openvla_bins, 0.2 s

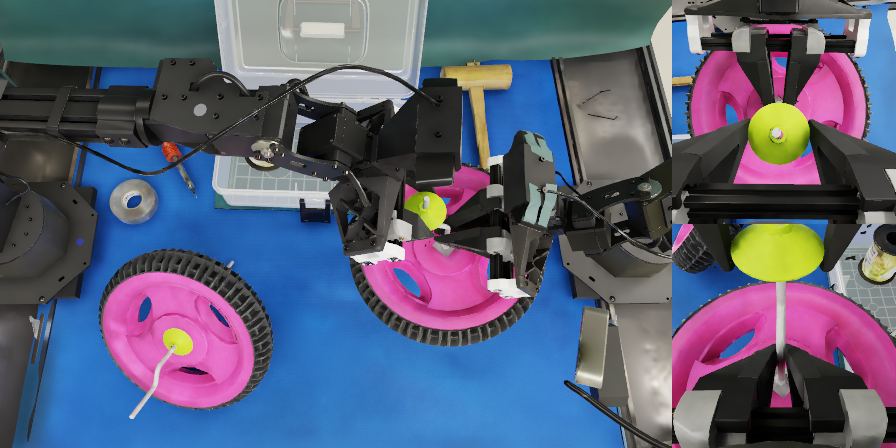R 126 12 605, -80 13 59, 10 -93 34, 3. L 94 -14 539, 69 31 65, -10 93 -35, 42. Camera 805, -1 -35 -93

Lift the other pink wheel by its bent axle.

128 128 128 128 128 128 0 128 129 128 128 128 128 135
